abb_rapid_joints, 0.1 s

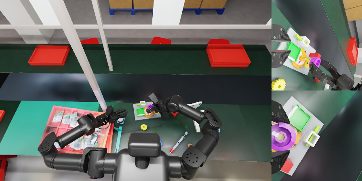R joints -72 -48 77 -108 -100 55 -28, 490 -74 118, 37 34 -86, 69 -72 1, 64. L joints -14 84 -35 -132 67 17 -3, 421 137 174, 55 -65 -53, -77 -64 0, 19. Camera -89 12 1319, 53 3 -85, 3 -100 -2
T_ROB_R: MoveAbsJ [-71.7,-47.9,76.5,-107.7,-100.2,55.5,-28.4], vmax, fine, tool0;
T_ROB_R: g_MoveTo 64.2;
T_ROB_L: MoveAbsJ [-14.4,84.0,-34.8,-131.8,66.6,17.4,-2.7], vmax, fine, tool0;
T_ROB_L: g_MoveTo 19.2;

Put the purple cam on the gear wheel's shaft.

T_ROB_R: MoveAbsJ [-71.1,-45.5,76.6,-106.1,-102.2,54.3,-32.3], vmax, fine, tool0;
T_ROB_R: g_MoveTo 23.9;
T_ROB_L: g_MoveTo 19.6;
